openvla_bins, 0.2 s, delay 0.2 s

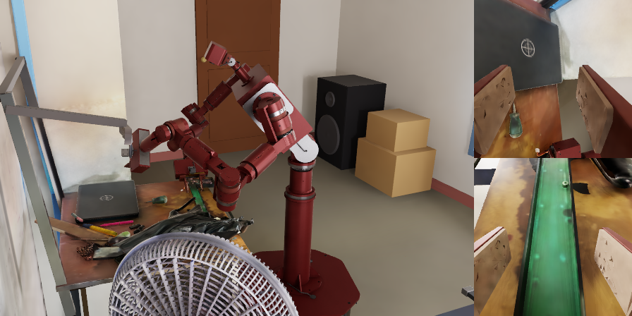R -182 130 2068, 20 81 -55, -97 9 -23, 55. L -406 7 1805, -57 31 76, -8 -94 32, 40. Base. Head 0 63. Camera 876, 0 -94 -34

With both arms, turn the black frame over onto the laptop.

128 130 129 128 128 128 185 128 128 128 128 128 128 138 128 128 128 128 128
